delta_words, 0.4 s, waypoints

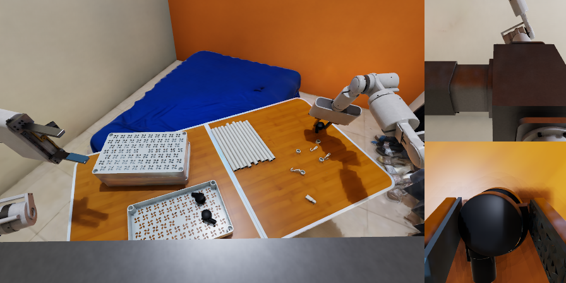R 519 634 621, 17 93 34, 90 0 -44, 38. L -341 348 269, 97 0 -23, 0 -100 0, 94. Base. Camera 668, 0 77 64, 100 0 0

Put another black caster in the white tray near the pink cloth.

R left 1 up 60 away 4 tipaway 1 close 38 L right 0 tipaway 0 open 1 B500500500
